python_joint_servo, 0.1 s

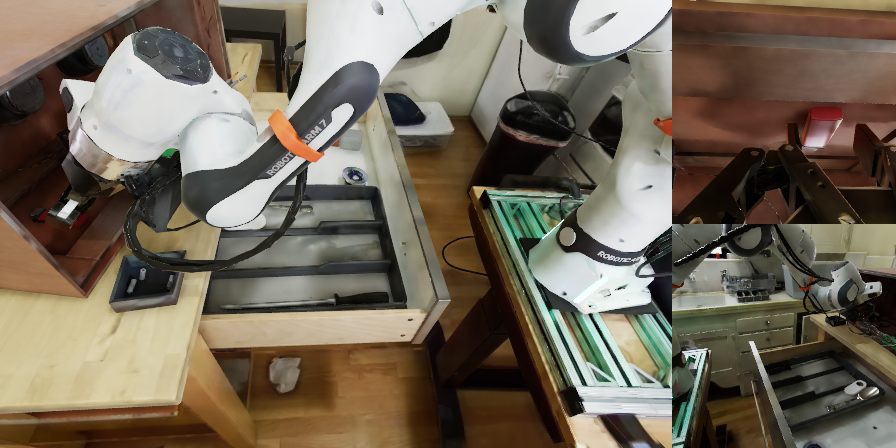R joints 2 49 -1 -81 -25 174 27, 883 41 33, 70 -4 -72, 5 100 -1, 46. Camera 494 381 414, -3 -67 -74, -100 -2 6
arm.servo_j([0.032, 0.852, -0.017, -1.422, -0.428, 3.029, 0.475])
arm.gripper.move(0.046)

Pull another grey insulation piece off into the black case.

arm.servo_j([0.062, 0.610, -0.059, -1.709, -0.440, 3.068, 0.506])
